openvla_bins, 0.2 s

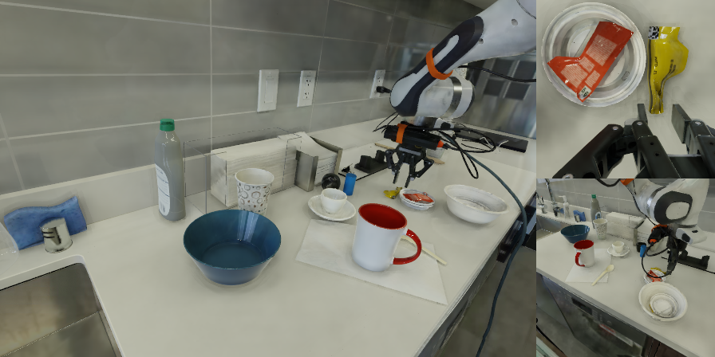R 414 9 896, -6 90 43, -78 -31 54, 32. Camera 393, 8 -90 -43

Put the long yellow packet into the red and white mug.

128 132 130 128 128 128 94
